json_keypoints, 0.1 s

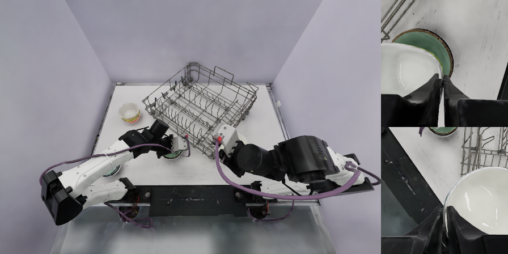R 65 -97 352, 46 57 -69, 82 -57 8, 4. L 176 102 145, 17 -54 -82, -98 -12 -13, 3. Camera -111 10 853, 51 0 -86, 0 -100 0
{"right": {"points": [9.7, -164.5, 434.5, 54.8, -89.9, 351.2, 74.2, -103.3, 353.0]}, "left": {"points": [155.0, 167.2, 243.6, 164.5, 100.8, 143.5, 186.8, 103.4, 146.4]}}

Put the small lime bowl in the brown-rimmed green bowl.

{"right": {"points": [9.7, -164.3, 434.6, 56.3, -90.8, 351.3, 72.7, -102.2, 352.8]}, "left": {"points": [158.0, 161.2, 218.1, 167.9, 93.1, 119.3, 187.6, 95.0, 122.0]}}
